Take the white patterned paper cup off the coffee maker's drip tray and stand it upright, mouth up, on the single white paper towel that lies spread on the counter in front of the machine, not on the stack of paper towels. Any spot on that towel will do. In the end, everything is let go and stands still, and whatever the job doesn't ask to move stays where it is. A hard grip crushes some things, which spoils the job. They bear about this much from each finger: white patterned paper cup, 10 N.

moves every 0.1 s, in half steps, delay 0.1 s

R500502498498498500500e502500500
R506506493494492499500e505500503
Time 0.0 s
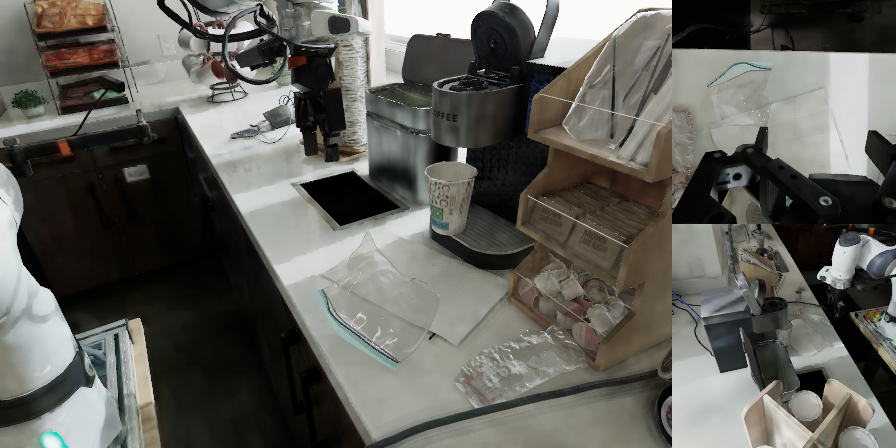C529 R493564420501598478461520590084e403465362

R511514486486480499500e513502507
R521524478478466498500e520502512
R528532473470454498500e529504518
R535536470462442498500e534504521
R542538472455432499500e542506525
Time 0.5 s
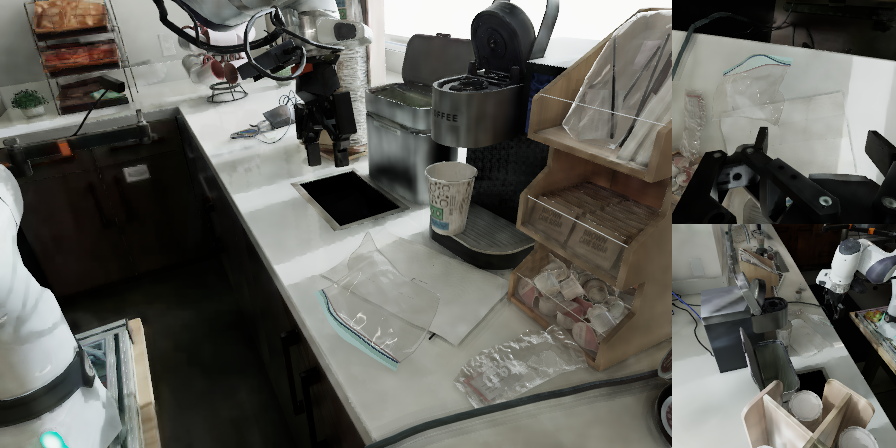C529 R496567416506595468448530580084e406465364

R550540476451424500500e545508530
R559538481446416503500e548510532
R565536491442410504500e550514537
R571532504438406506500e553516539
R571530521435404507500e552518543
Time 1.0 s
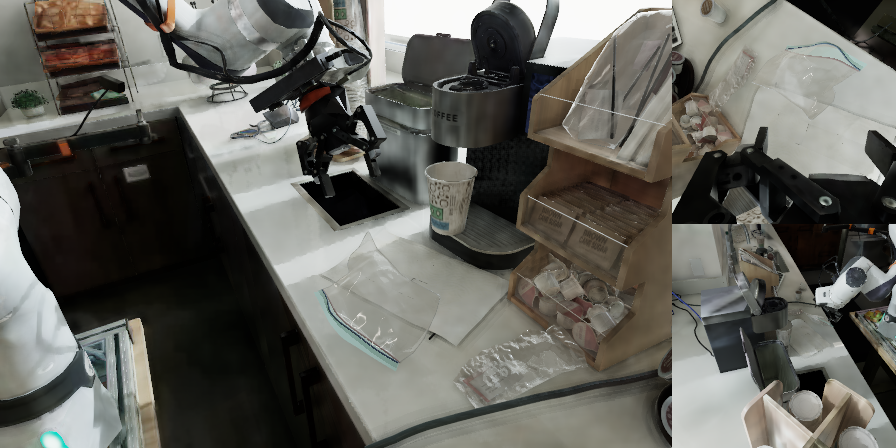C529 R506573411528580447419549532084e414467369

R570530539433402509500e552522543
R568530555431402508500e550524545
R564530568431404508500e548526545
R555530581431406508500e546526544
R545530591433412509500e542526543
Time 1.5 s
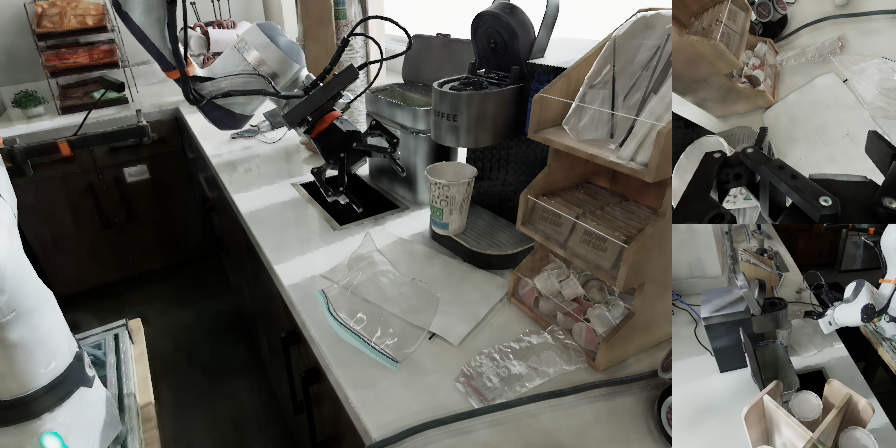C529 R519579419560557444420544458084e423471377

R535530597435416507500e537526540
R527528599440424504500e533526539
R517528597446430503500e528524534
R508526589453440501500e524522531
R504522578459448500500e520518524
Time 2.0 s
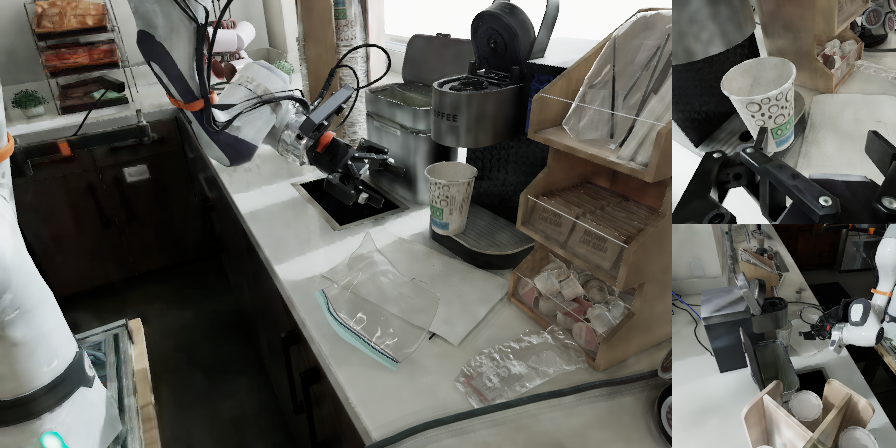C529 R525585436583540462453516413084e430475384

R501518564467460499500e514514519
R499510545478472500500e507510514
R499504526488484500500e503504507
R501498516494490499500
R502494511496494499500
